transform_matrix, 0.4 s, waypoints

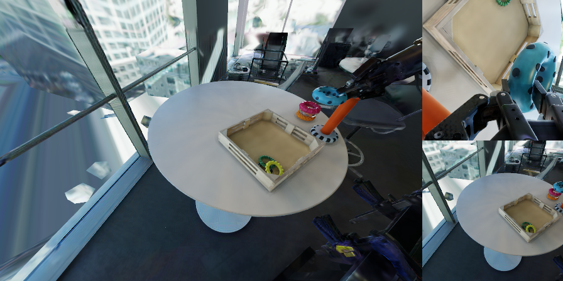R 518 -118 222, 40 60 -69, 38 58 72, 30. Camera 344 473 449, 61 -34 -72, -48 -88 1
matrix: -0.834 0.375 0.404 0.518 0.552 0.578 0.602 -0.118 -0.008 0.725 -0.689 0.222; gripper: 0.030

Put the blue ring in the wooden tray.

matrix: -0.639 0.568 0.519 0.582 0.769 0.470 0.433 0.009 0.002 0.675 -0.737 0.137; gripper: 0.015
